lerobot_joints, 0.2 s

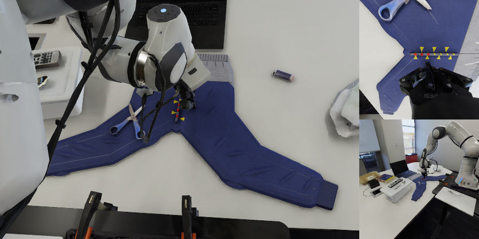R joints 7 53 -11 -115 21 167 73, 544 -79 31, -1 -6 -100, 100 -6 0, 1. Camera 4 -199 850, 51 16 -85, 9 -99 -13
{"j1.pos": 7.4, "j2.pos": 52.9, "j3.pos": -11.4, "j4.pos": -115.4, "j5.pos": 20.5, "j6.pos": 166.7, "j7.pos": 72.7, "grip.pos": 1}

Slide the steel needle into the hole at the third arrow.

{"j1.pos": 7.9, "j2.pos": 52.9, "j3.pos": -11.4, "j4.pos": -115.3, "j5.pos": 20.8, "j6.pos": 166.5, "j7.pos": 73.0, "grip.pos": 0}
